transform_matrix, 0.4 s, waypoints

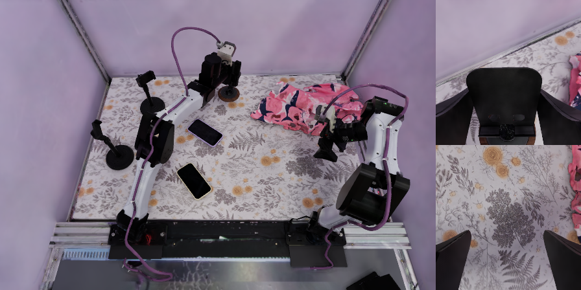R 259 -318 185, 28 65 -70, 92 -38 1, 86. L 607 -30 186, 84 -48 -24, -49 -87 1, 68. Camera -185 -8 955, 50 3 -87, 1 -100 -3
right matrix: 0.260 0.924 0.281 0.259 0.653 -0.383 0.654 -0.318 0.712 0.013 -0.703 0.185; gripper: 0.086
left matrix: 0.216 -0.493 0.843 0.607 -0.112 -0.870 -0.480 -0.030 0.970 0.010 -0.243 0.186; gripper: 0.068

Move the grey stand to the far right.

right matrix: 0.261 0.924 0.280 0.259 0.652 -0.383 0.654 -0.318 0.712 0.011 -0.703 0.185
left matrix: 0.171 -0.311 0.935 0.656 -0.050 -0.950 -0.307 0.006 0.984 0.006 -0.179 0.168; gripper: 0.027
